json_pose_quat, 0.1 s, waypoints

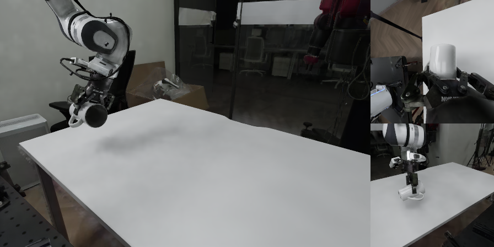R 449 250 138, -41 24 -88, 90 -7 -43, 78. Camera 51 -462 432, 75 52 -40, 57 -82 1
{"arm": {"position": [0.449, 0.250, 0.138], "rotation": [0.232, -0.726, -0.643, 0.074], "gripper": 0.078}}

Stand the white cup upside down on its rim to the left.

{"arm": {"position": [0.440, 0.316, 0.138], "rotation": [0.348, -0.658, -0.662, -0.086], "gripper": 0.038}}
